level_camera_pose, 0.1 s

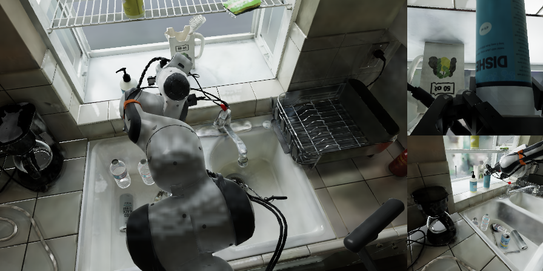R -150 653 772, -24 56 79, -96 -1 -28, 62. Camera 885, 0 80 60, 100 1 0
R463663443476556579404499472062

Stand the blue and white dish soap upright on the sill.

R463666444475555580404499471045
